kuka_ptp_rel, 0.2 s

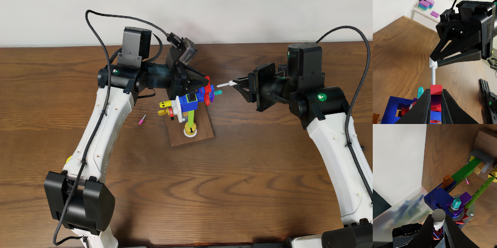R joints 8 92 89 -42 -34 86, 416 -100 298, 51 62 -59, -67 -16 -73, 11. L joints -15 110 104 -41 64 20, 412 -11 322, 7 -95 -32, -90 -20 38, 10. Camera 50 42 932, 38 -1 -93, -3 -100 0

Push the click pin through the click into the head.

R: PTP_REL {A1 0.38, A2 -0.11, A3 -0.23, A4 0.21, A5 0.27, A6 0.31}
R: GRIP(0.0)
L: PTP_REL {A1 0.01, A2 0.14, A3 0.38, A4 -0.52, A5 -0.24, A6 0.67}
L: GRIP(0.0)
